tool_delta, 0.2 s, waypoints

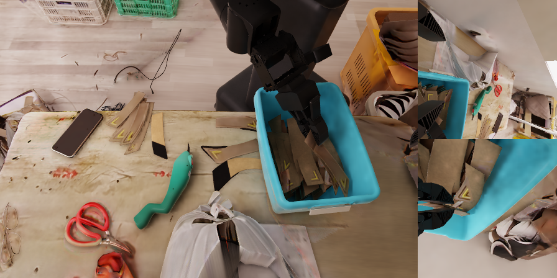R 260 562 285, 51 60 -61, 35 -80 -49, 8. L 335 404 138, -78 57 -26, -30 2 95, 94. Camera 723, 0 89 45, 100 0 0

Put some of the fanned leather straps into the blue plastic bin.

R500478503509500499537
